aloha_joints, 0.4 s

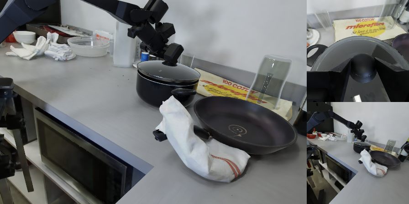R joints 12 137 120 -20 0 0, 641 141 168, 78 17 -60, 22 -98 1, 42. Camera 241 -529 350, 42 80 -43, 90 -41 12
[0.217, 2.383, 2.094, -0.352, 0.000, -0.008, 0.48]

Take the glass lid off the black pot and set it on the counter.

[0.225, 2.337, 2.109, -0.384, 0.005, 0.000, 0.00]
